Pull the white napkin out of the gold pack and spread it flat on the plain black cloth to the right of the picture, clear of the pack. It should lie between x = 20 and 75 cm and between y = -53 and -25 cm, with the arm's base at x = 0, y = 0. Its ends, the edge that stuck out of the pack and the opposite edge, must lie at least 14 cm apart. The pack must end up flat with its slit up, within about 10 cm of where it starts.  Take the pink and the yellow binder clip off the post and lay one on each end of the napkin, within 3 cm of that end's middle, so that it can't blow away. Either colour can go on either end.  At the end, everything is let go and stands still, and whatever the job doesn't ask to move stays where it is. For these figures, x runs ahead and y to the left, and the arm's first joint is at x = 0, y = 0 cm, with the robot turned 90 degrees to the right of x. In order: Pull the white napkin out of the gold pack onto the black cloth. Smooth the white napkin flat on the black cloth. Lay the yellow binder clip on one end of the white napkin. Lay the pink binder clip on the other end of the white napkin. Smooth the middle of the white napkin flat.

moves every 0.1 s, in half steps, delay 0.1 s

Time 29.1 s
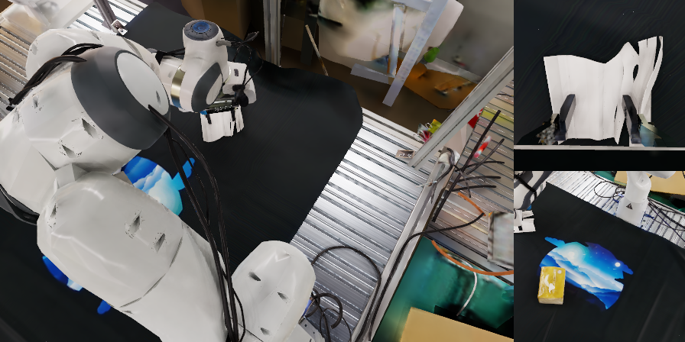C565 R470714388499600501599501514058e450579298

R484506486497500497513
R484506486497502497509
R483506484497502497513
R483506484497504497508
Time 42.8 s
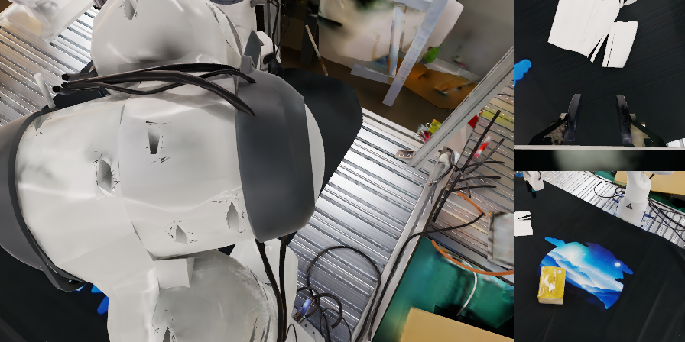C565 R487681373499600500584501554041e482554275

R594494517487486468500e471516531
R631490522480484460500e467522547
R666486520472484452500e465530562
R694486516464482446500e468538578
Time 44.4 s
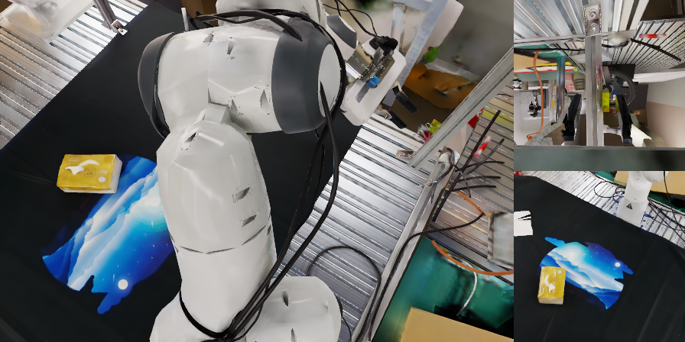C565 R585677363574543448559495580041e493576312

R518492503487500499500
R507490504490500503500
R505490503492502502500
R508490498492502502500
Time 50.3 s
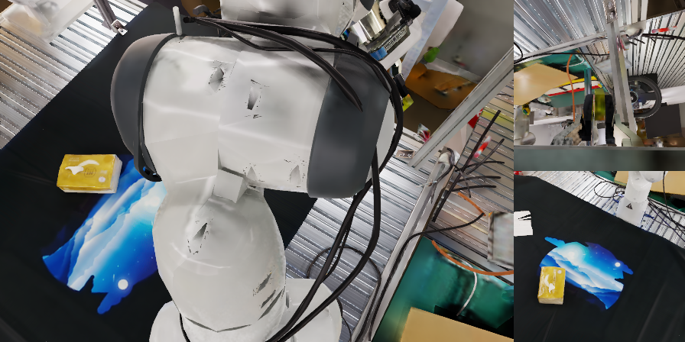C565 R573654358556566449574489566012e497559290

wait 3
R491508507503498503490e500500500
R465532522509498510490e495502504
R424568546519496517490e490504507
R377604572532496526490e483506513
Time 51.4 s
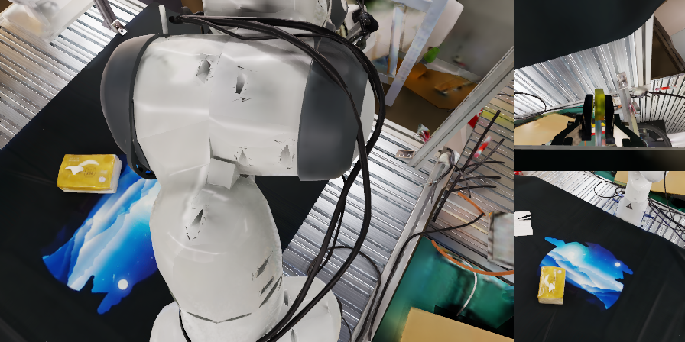C565 R546675375537587468577491564011e494561294

R267616582560534543490e460510513
R285594569557542540490e461508509
R312574555554546537490e462508506
R343558540548550530490e464506504
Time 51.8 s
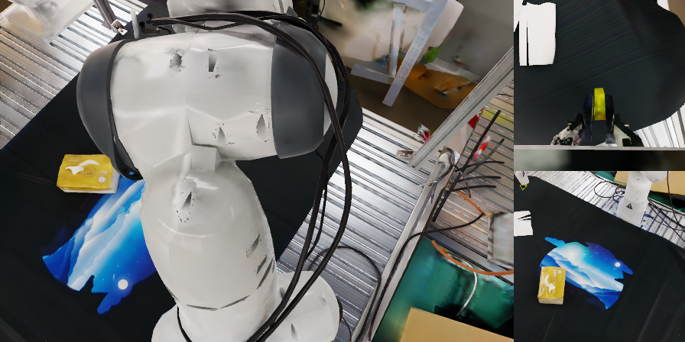C565 R511692390511599494587493548011e487564298

R376544526541550526490e468506503
R410534511533546520490e473504499
R438524501527540513490e479502498
R462514492517530508490e486498494
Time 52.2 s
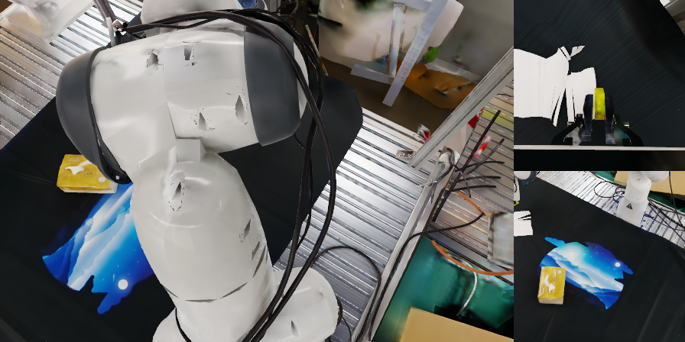C565 R492699397498599514597499526011e483566299

R480508487510518506490e493496491
R487502485505510503490
R492500486504506501490
R491500484
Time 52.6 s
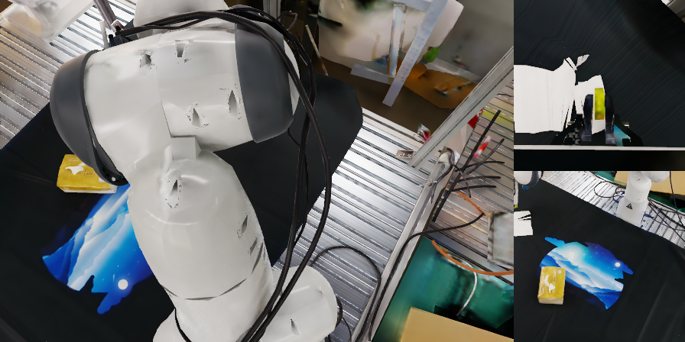C565 R489701398496598519598500517011e481566300

R491500484
R491502482
R491500482
R492498486
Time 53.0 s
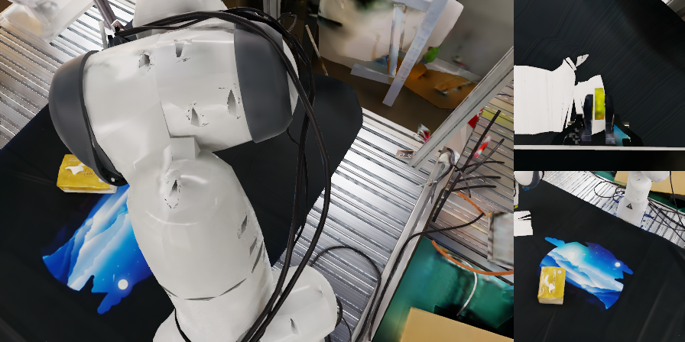C565 R489701398497598520599499517011e481566300

R495494491
R497490497
R499490498
R500492500
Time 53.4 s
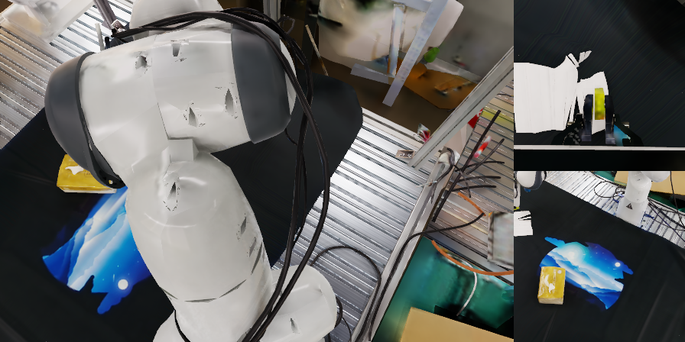C565 R488701396497598521599499516011e480566299

R502496499
hold
R502504499
R502504499
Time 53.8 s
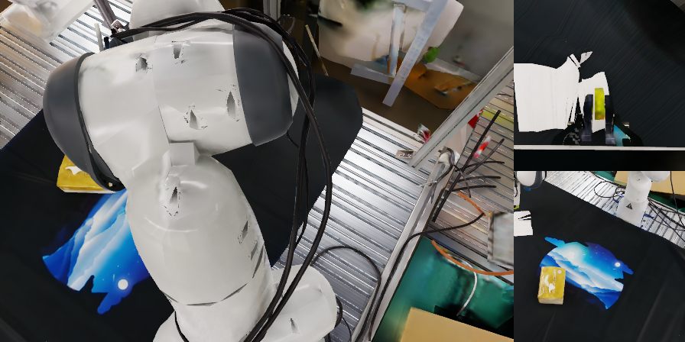C565 R488700396497598521599500516011e481565298

R502504499
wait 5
R503502503
R503520503
R505540503
R503558503
R504570507
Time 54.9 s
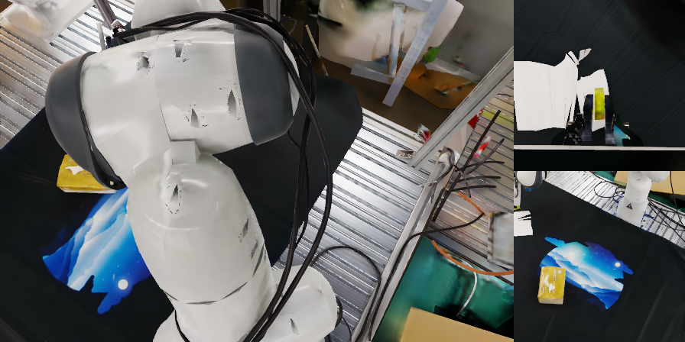C565 R488702395496598520599501515011e481566299

R510566512
R513556517
R510538522
R505526526
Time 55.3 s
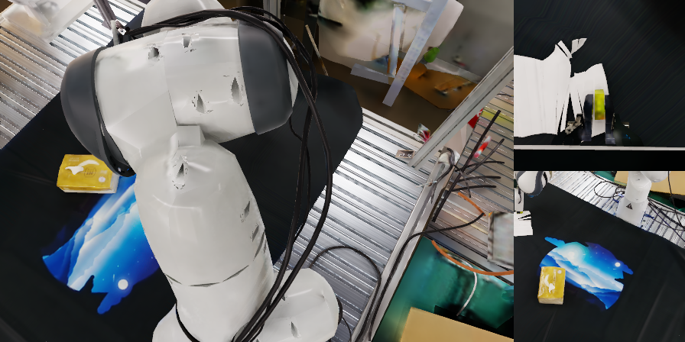C565 R490711393497598519599500514011e481569304

R501514525
R498510521
R497510519
R497510518
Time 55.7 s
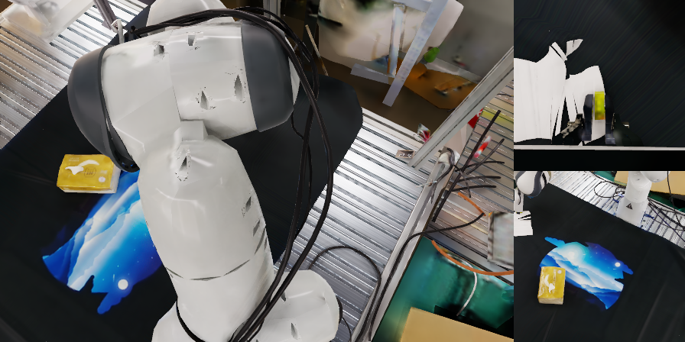C565 R490712394497598519599500514011e482571305

R497510518504496499515
R499510517504496499515
R499510517502498499512
R501508512
R502504508
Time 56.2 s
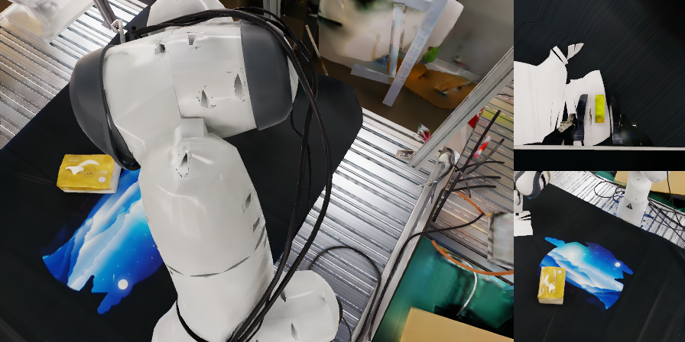C565 R490713396497598520599500516024e481571306

hold
hold
R499468496500500500507
R499436496500500500507
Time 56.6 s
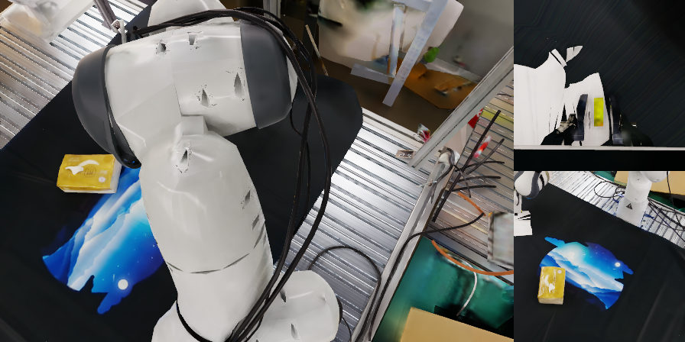C565 R490713397497598521599500516026e481572307

R505398488498484499513
R508368477493468496510
R521350455490454494505
R534346435488448493500
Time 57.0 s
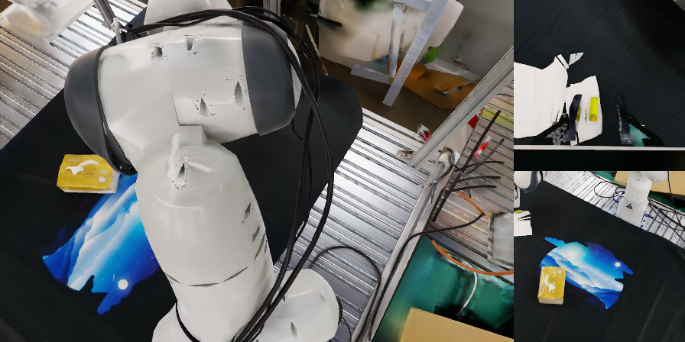C565 R491703399496598520597499524039e483568302

R553364406488446493500
R565384384485446492500
R548426397488462495500
R529458419493478496500
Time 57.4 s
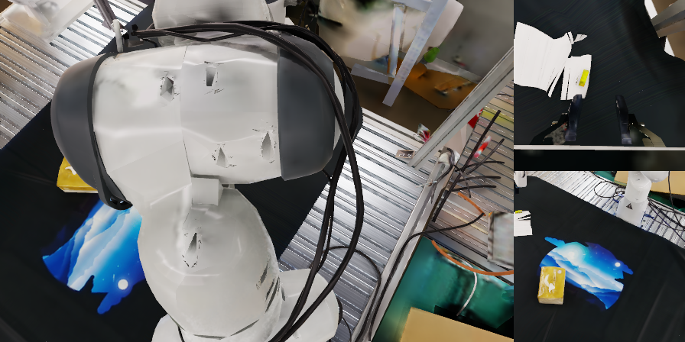C565 R499684393495599515587497549039e488558289

R509482443495490497500
R499496459495494497500
R497500468495496497500
R498498471495496497500
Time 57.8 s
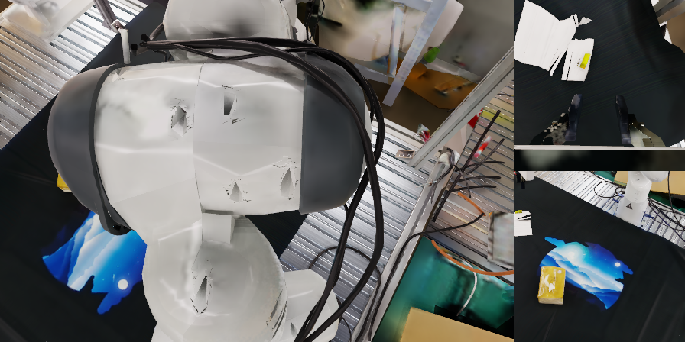C565 R502681388495599513584497554039e491555282

R497494474
R497490480
R496490487
R498492492
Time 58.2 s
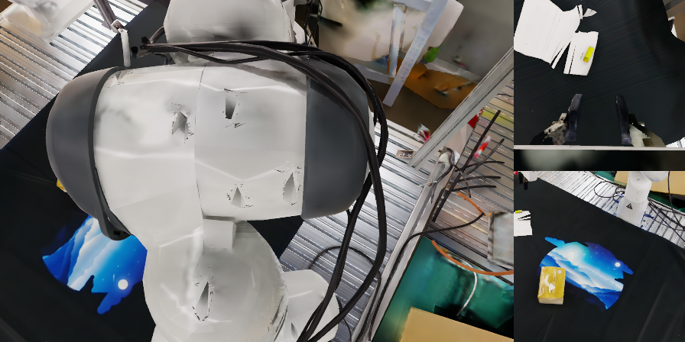C565 R501681385496599511582497557039e491555281

R499496498
hold
R501504504
R501504504
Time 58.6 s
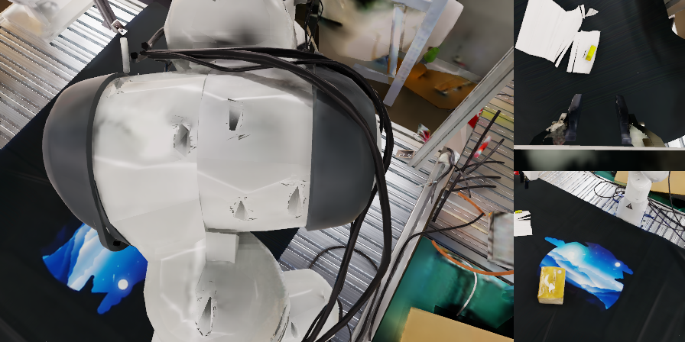C565 R501680384495599511583497556039e492554279

R501504504
R501504504
R501504504
R501504504
R501504504
R501504504
R509508504498498499500e497504511
R527520501492494492500e497510526
R558536498481486483500e494518545
R594552494468480474500e493530571
